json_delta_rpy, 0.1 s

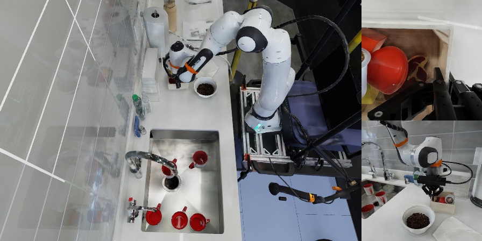R 492 -197 35, -1 0 -100, -17 99 0, 5. Camera 419 673 1262, 3 -45 -89, -100 -7 0

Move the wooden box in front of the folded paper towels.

{"arm": {"position": {"x": -0.3, "y": -0.1, "z": 0.0}, "grip": 0.00}}
